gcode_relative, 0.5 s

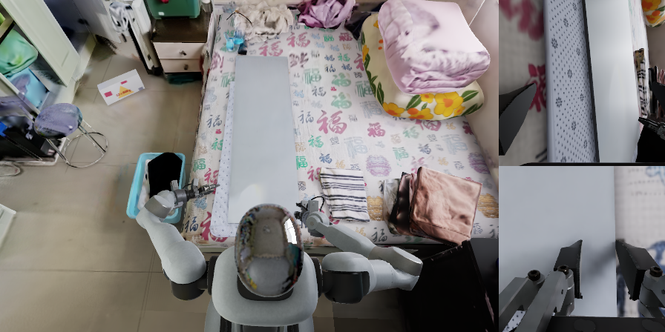R 405 -203 193, 45 13 -88, 0 -99 -15, 31. L 537 246 212, 43 -82 -38, -5 -44 89, 98. Camera -112 26 1620, 49 3 -87, 3 -100 -1

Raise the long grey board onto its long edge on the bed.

T1 G91 G1 X-0.7 Y16.1 Z-0.1 A0.0 B-0.1 C-1.1 S28.2
T2 G91 G1 X0.4 Y-0.8 Z0.1
